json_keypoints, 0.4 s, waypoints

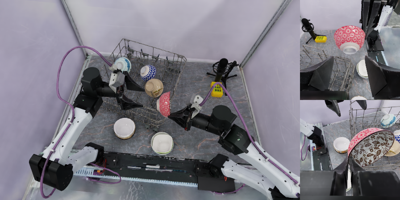R 142 -39 316, 34 93 -14, 94 -34 -4, 4. L 198 88 354, 2 -100 -1, -100 -2 -3, 70. Camera -161 27 940, 51 4 -86, 9 -100 1
{"right": {"points": [101.9, -150.5, 332.6, 130.9, -34.6, 316.5, 153.8, -43.0, 315.6]}, "left": {"points": [195.8, 207.8, 355.4, 153.0, 87.0, 352.7, 242.9, 88.6, 355.2]}}

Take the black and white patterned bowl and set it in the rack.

{"right": {"points": [104.0, -146.5, 345.1, 133.0, -29.7, 342.7, 152.0, -36.1, 342.6]}, "left": {"points": [202.5, 207.3, 346.5, 158.2, 86.9, 346.4, 249.0, 87.7, 345.1]}}
